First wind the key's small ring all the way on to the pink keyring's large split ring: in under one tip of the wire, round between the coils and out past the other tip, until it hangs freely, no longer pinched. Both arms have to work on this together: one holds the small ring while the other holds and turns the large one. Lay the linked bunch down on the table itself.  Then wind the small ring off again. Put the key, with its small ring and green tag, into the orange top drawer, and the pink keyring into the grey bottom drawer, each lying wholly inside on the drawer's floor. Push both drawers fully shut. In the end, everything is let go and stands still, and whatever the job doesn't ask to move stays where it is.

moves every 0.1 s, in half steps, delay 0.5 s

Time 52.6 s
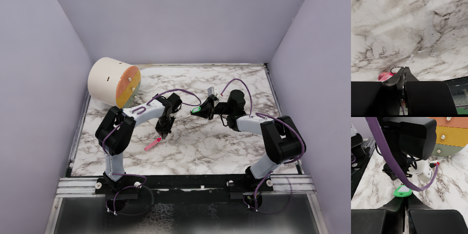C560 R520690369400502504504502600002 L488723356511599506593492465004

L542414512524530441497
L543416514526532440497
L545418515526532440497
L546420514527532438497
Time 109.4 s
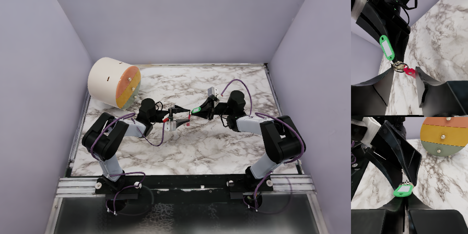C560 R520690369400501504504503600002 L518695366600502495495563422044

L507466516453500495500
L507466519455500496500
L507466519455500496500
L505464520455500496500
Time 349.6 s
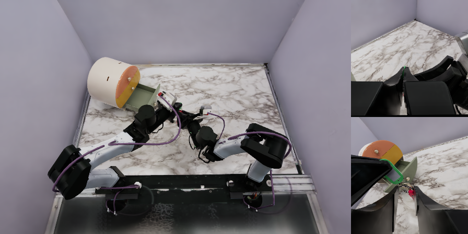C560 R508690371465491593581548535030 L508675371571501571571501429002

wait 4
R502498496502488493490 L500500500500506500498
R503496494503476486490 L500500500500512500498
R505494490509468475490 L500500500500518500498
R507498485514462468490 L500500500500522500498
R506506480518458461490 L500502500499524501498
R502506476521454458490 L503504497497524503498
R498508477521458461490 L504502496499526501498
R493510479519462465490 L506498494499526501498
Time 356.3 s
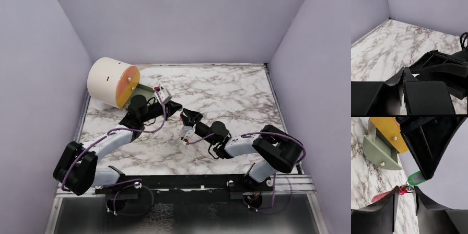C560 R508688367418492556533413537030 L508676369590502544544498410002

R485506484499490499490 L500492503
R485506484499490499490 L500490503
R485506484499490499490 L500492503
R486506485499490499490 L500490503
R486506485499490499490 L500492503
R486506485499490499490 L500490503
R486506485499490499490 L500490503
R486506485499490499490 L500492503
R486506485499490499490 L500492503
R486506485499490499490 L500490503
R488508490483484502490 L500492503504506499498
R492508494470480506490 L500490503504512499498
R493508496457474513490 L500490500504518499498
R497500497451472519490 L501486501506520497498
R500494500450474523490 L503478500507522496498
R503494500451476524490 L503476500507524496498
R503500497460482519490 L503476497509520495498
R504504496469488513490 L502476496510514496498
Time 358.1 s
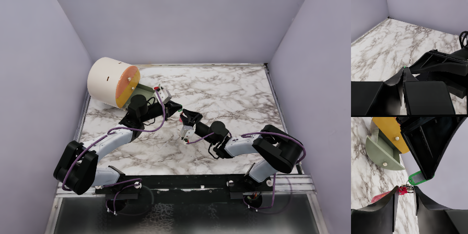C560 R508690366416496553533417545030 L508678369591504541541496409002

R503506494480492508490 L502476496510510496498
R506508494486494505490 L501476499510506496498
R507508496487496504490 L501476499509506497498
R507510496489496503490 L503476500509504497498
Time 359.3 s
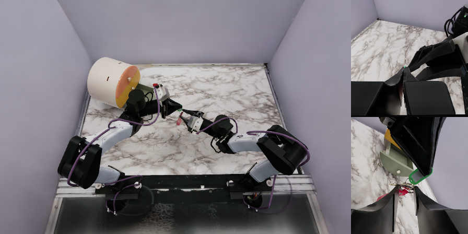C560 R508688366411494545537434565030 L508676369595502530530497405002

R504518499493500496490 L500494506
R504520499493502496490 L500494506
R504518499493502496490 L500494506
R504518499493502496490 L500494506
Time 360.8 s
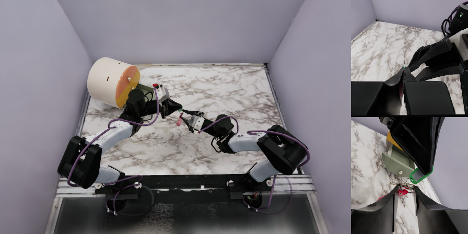C560 R509689366410494543537437568030 L508676369596502528528497404002

R507510513439506520490 L494504508499494501498
R507508513439508520490 L494506508499494501498
R508510514447510517490 L494508508499494501498
R508510514453512514490 L494508508499494501498
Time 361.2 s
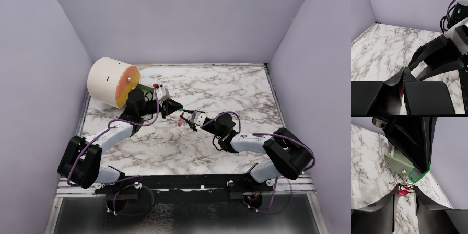C560 R509688366410497544539451578030 L509674368596501527527499404002

R511510514469512508490 L494508508499494501498
R511510514479512504490 L496508507499494501498
R511510514486510500490 L494508508499494501498
R509510516489510497490 L494508508499494501498
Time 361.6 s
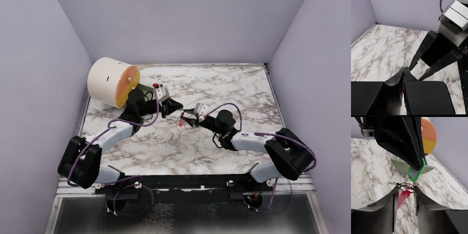C560 R509688366410498544543476587030 L509674368596500527527499404002

R509510516492510497490 L494508508499494501498
R509510516493510496490 L494506508499494501498
R509510516493510496490 L494508508499494501498
R509510516493510496490 L494506508499494501498
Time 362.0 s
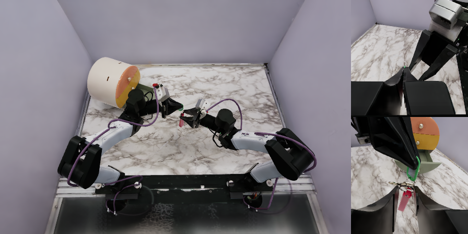C560 R509688366411498545545487588030 L509674368596500527527499404002

R509510516494510494490 L494506508499494501498
R509510516494510494490 L494508508499494501498
R509510516494510494490 L496506507499494501498
R511510517494510494490 L494506508499494501498
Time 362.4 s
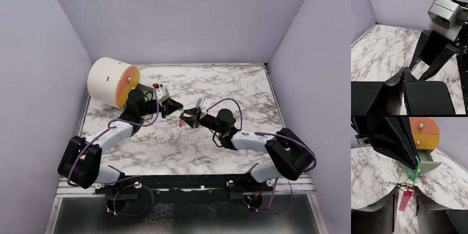C560 R509688366411498545545489589030 L509674368596500527527499404002

R511508517494510494490 L494508508499494501498
R508508514494510494490 L494508508499494501498
R505508511494510494490 L494506508499494501498
R503508511494510494490 L496508507499494501498
R501508510494510494490 L494506508499494501498
R500508508494510494490 L494508508499494501498
R497506508496510496490 L494506508499494501498
R500506508496510496490 L494508508499494501498
R500506508496510496490 L494506508499494501498
R500506508496508496490 L494508508499494501498
R500506508496508496490 L494508508499494501498
R500506508496508496490 L496508507499494501498
R501506510496508496490 L496506507499494501498
R501506510496508496490 L496506507499494501498
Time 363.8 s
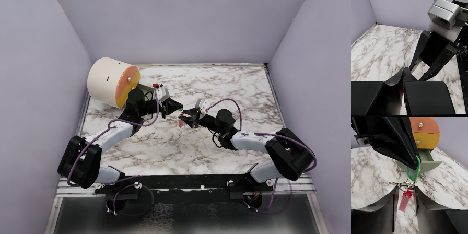C560 R509688366411498546546489588030 L509674368596500527527499404002

R500506508496508496490 L496506507499494501498
R500506508496508496490 L496506507499494501498
R501506510496508496490 L496506507499494501498
R500506508496508496490 L496506507499494501498
R501506510496508496490 L496506507499494501498
R501506510496508496490 L496508507499494501498
R501506510496508496514 L496506507499494501498
R500506508496508496500 L496506507499494501498
R501504510496508496500 L496506507
R513492529501516499491 L515522469486514502498
R520482539507522502490 L527534447479526504498
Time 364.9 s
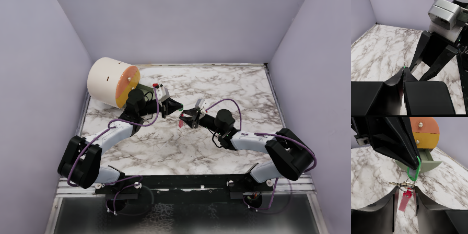C560 R509688366411499546546489588030 L509674368596500527527499404002

R519474540510520505492 L527534444479528504498
R516472537510520505500 L523532448479526504498
R512474530510516505500 L517530457482522504498
R507474521510510505500 L509524466486518502498
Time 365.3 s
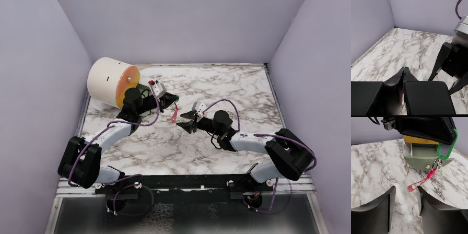C560 R506692361408505540539493592041 L504671377591496542542508410002

R502478514508506503500 L506516475490514501498
R501484507507502502500 L502512482494510500498
R499490501506500503509 L500508489
R499496499504498502509 L499504496
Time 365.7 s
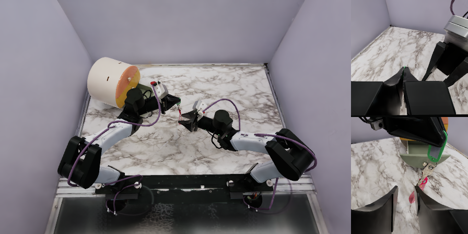C560 R508691364411505545545493589033 L506673374593499537537503407002

R497500497501498501508
R497506497 L498494504
R499508496 L498494507
R499510496 L500494506
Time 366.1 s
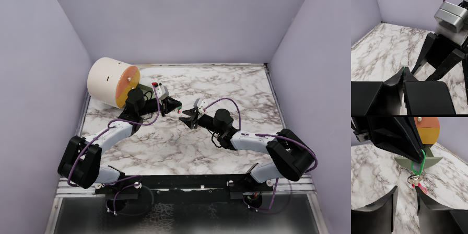C560 R508689366413502548548491587035 L507675370595501531531498405002

R499516496502498496500 L500494506
R502520496504498493500 L500494506
R503526494509498492500 L500494506
R504534493507498490500 L498496504
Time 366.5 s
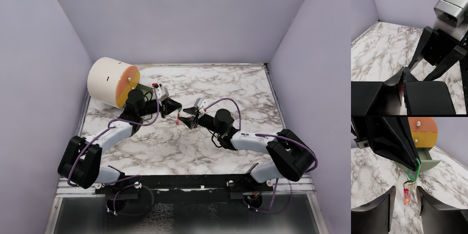C560 R508688366413500549548490587042 L507675370595501530530498405002

R509542492505498490500 L500498503
R513546490500498492500
R517540489492500500500
R520536489484502507500
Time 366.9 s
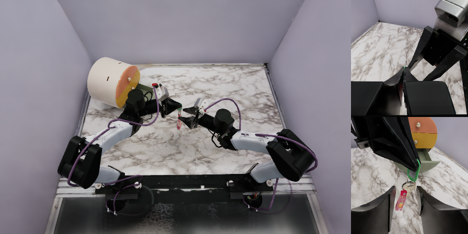C560 R508687366413499549548487587042 L507675370595501530530498405002

R516524491474504516500
R512516492464506523500
R509508495457506527500
R510508499454508530500
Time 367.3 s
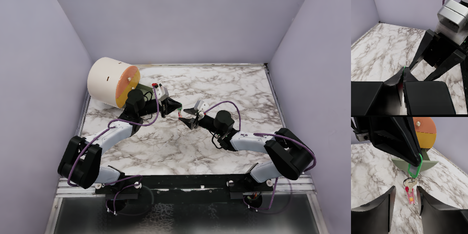C560 R510689366413499549548483586042 L508675370595500530530499405002

R513508502451510530500
R513506502451512533500
R514508500451512533500
R514506500452512534500
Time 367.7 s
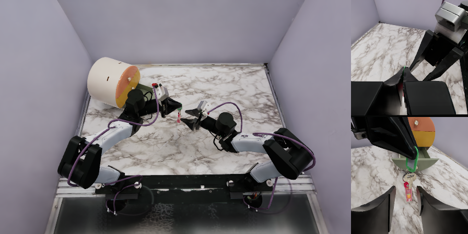C560 R511689366414496550551494586042 L508675370595500530530499405002

R514510500454510536500
R514512500455510537500
R510516499465508527500
R508522500473506518500
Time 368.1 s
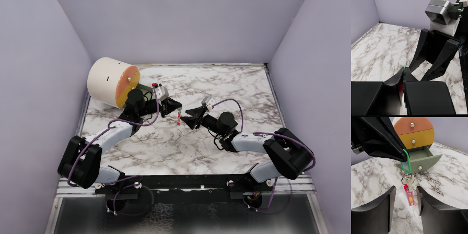C560 R512688366417494555553517583042 L507675370595500530530499405002

R507520499481504509500
R506520497486504505500
R506522497487502501500
R506524497489502500500
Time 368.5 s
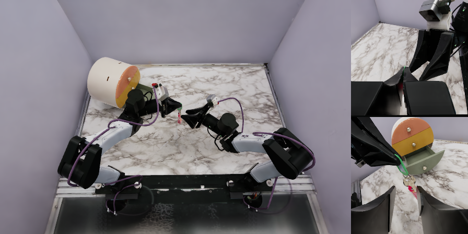C560 R513687367420491559552539576042 L507675370595500530530499405002

R504524496490502498500
R504518499493502498500
R501512501
R500504500
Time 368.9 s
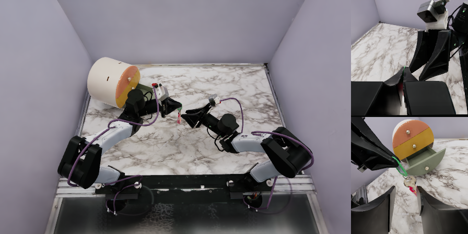C560 R513687367421490561551544574042 L507675370595500530530499405002

hold
hold
hold
R489500491501512499492
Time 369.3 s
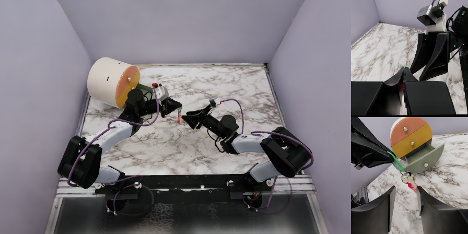C560 R514689367422493562552547571042 L507675370595500530530499405002

R479498481501526499492
R470498474501540499484
R472496474503548497484
R483496497503560497484
R488496517503568497485
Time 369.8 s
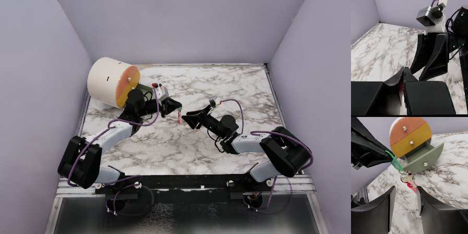C560 R514690367423493563553547570041 L507675370595500530530499405002

R488494536504568499487
R489480546507564502492
R502470548508548503500
R509470544508532503500
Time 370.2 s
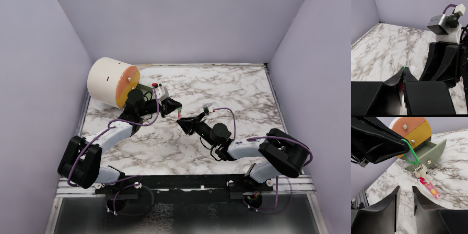C560 R506691359432494573562548562019 L507675370595500530530499405002

R513472529507518504500
R511478520506508503500
R508482514506504500500
R507482510
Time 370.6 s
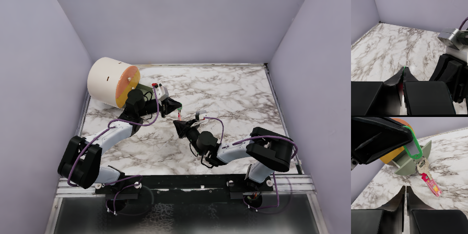C560 R502693362453496588578545544004 L507675370595500530530499405002

R508482506
R508484503
R511482500
R513482499
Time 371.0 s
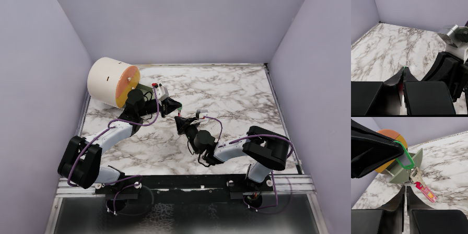C560 R504692365460495591580546538004 L507675370595500530530499405002

R513480499
R511480500
R510484499
R510484499
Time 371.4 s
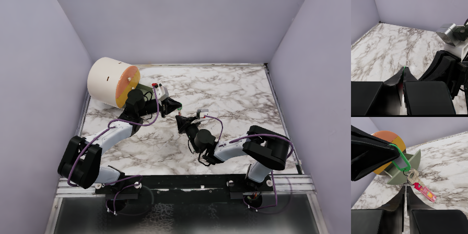C560 R506692366461495592581546537004 L507675370595500530530499405002

R510482499506496500500
R508480500506496503500
R504480499506496503500
R500480497506494503500
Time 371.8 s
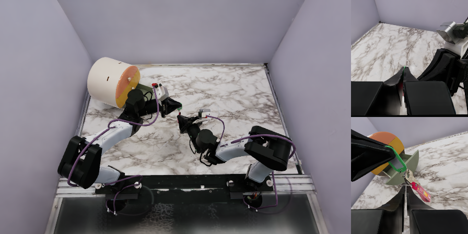C560 R508692366462495592581546536004 L507675370595500530530499405002

R497480497504494502500
R497482497504494502500
R497482497504494502500
R497486497506496500500
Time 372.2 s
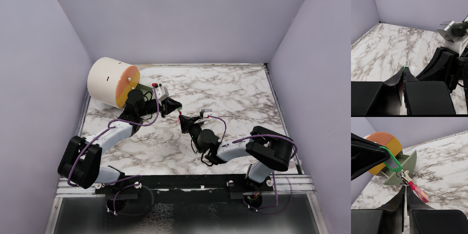C560 R509692367462495593582545536004 L507675370595500530530499405002

R497494497
hold
hold
hold
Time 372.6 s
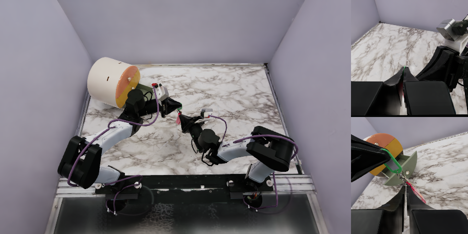C560 R509691367461494592581546537004 L507675370595500530530499405002

hold
hold
hold
R500504500
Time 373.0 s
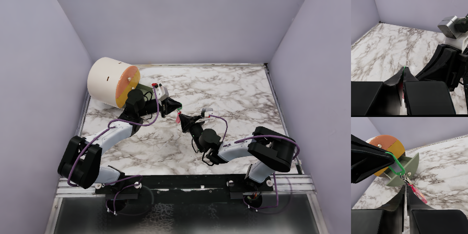C560 R509690366460492591580545539004 L507675370595500530530499405002

R500506500
R500506500
R493504496
R487502493
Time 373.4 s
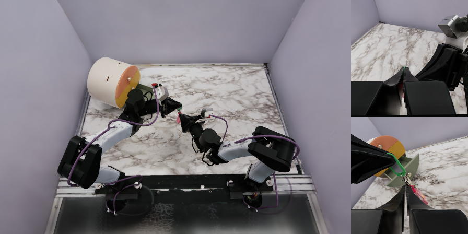C560 R509689366460491591580545539004 L507675370595500530530499405002

R483502497
R482500504
R486496511
R490488515
R495484515
R498486513
R503488511
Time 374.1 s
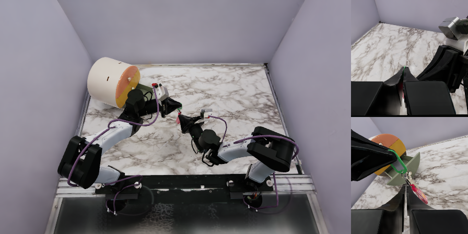C560 R508691365459493591580544540004 L507675370595500530530499405002

R505488511
R507488510
R508490509
R510490507
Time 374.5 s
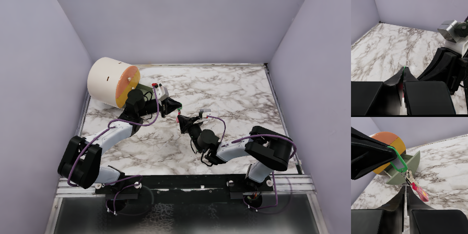C560 R507691366459493591580544540004 L507675370595500530530499405002

R513490505
R513490505
R513488505
R506484506500500506505
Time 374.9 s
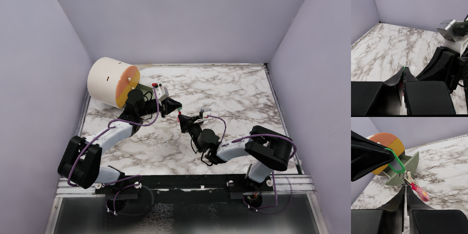C560 R508691367460493591581544539004 L507675370595500530530499405002

R503484506500500506505
R497484506500500506512
R496484507500500506509
R494484508500500506512
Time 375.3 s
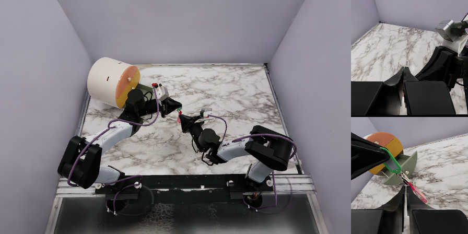C560 R510692367460494591581543539004 L507675370595500530530499405002

R493484510500500506506
R493484510
R493484510
R493484510
